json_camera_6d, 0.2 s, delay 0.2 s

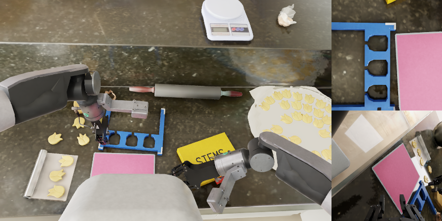R 26 205 799, -86 35 38, -47 -82 -32, 29. L -192 86 877, 4 56 82, -2 83 -56, 26. Camera 846, 9 -56 -82
{"right": {"position": [0.026, 0.205, 0.799], "rotation": [-0.200, 0.451, -0.870, -0.472, -0.822, -0.318], "gripper": 0.029}, "left": {"position": [-0.192, 0.086, 0.877], "rotation": [0.999, -0.009, -0.045, -0.018, 0.825, -0.564], "gripper": 0.026}}

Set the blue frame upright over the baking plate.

{"right": {"position": [0.048, 0.179, 0.800], "rotation": [-0.350, 0.208, -0.914, -0.391, -0.919, -0.059], "gripper": 0.029}, "left": {"position": [-0.155, 0.096, 0.887], "rotation": [0.999, 0.041, 0.000, -0.034, 0.824, -0.566], "gripper": 0.026}}
